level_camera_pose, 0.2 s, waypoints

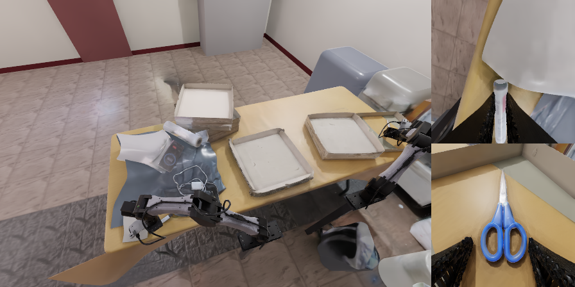R 1213 934 831, 32 64 70, 91 1 -42, 76. L -300 933 231, -9 99 -8, -61 1 79, 15. Camera 950, 0 78 62, 100 0 0
R803734458532564570591501458076 L425733308491599492439501579015

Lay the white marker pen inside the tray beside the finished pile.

R801720455527564572594501465077 L425733308491599492439501579000
